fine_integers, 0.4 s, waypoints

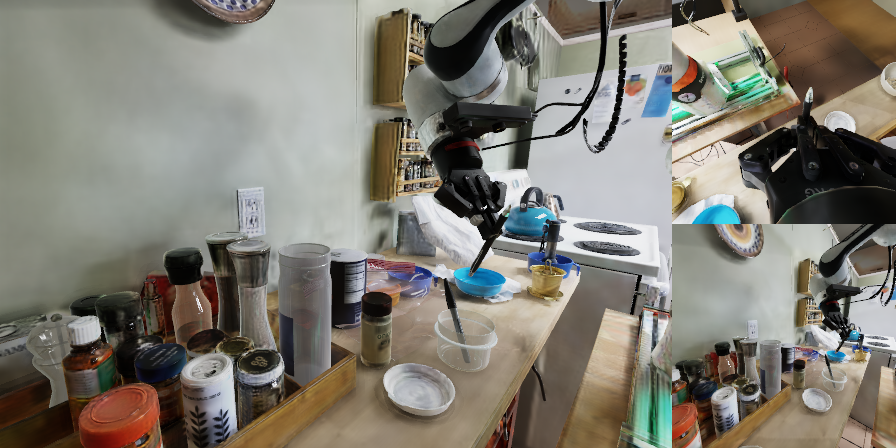R 278 204 215, -58 31 -75, 47 88 0, 10. Camera 106 730 330, 68 -71 -21, -72 -69 0
27845,20399,21524,-5888,-23642,-2163,975

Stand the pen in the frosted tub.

25212,23326,18931,-5815,-23277,-2199,0
